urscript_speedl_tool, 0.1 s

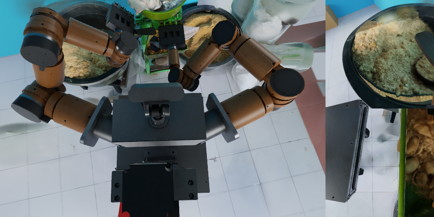R -14 969 631, -19 98 1, -53 -10 -84, 28, tips -95 -80 143, -91 -106 142, -65 -121 144, -37 -90 42, -19 -109 35. L -244 926 665, -47 88 -6, -45 -17 88, 25, tips -94 78 145, -101 119 143, -61 115 141, -37 91 42, -18 109 36. Camera 1591, -1 97 25, 100 1 0

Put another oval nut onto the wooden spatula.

speedl(in_tool([-0.002, 0.003, 0.004, 0.00, 0.00, 0.00]), a=5) # right
rq_move(209) # right
set_thumb([0.000, 0.000, 0.000]) # right
set_index([0.000, 0.000, 0.000]) # right
set_middle([0.000, 0.000, 0.000]) # right
set_ring([0.000, 0.000, 0.000]) # right
set_little([0.000, 0.000, 0.000]) # right
speedl(in_tool([0.000, 0.000, 0.000, 0.00, 0.00, 0.00]), a=5) # left
rq_move(216) # left
set_thumb([0.000, 0.000, 0.000]) # left
set_index([0.000, 0.000, 0.000]) # left
set_middle([0.000, 0.000, 0.000]) # left
set_ring([0.000, 0.000, 0.000]) # left
set_little([0.000, 0.000, 0.000]) # left
